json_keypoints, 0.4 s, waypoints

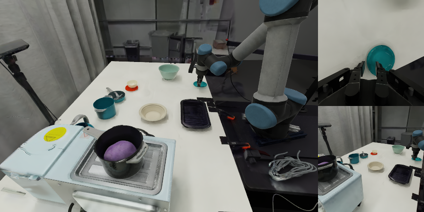R 294 -405 44, -12 -34 -93, -32 -87 36, 27. Camera 575 564 564, 1 -80 -60, -100 -1 0
{"arm": {"points": [307.5, -363.9, 155.4, 301.1, -384.7, 35.1, 286.0, -425.7, 52.1]}}

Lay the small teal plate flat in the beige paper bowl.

{"arm": {"points": [304.9, -371.0, 139.5, 298.3, -391.1, 19.1, 283.3, -432.3, 35.9]}}
